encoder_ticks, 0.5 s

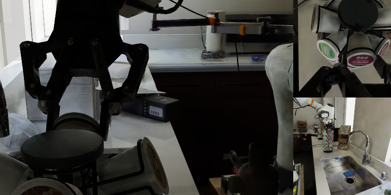R joints 4 -16 22 -130 43 129 103, 452 332 321, 11 55 -83, 98 -19 1, 49. Camera 437 719 463, -14 -95 -27, -99 14 0
2092,1863,2302,573,2534,3517,3223,49

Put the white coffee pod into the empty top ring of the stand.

2089,1863,2308,574,2534,3516,3227,66
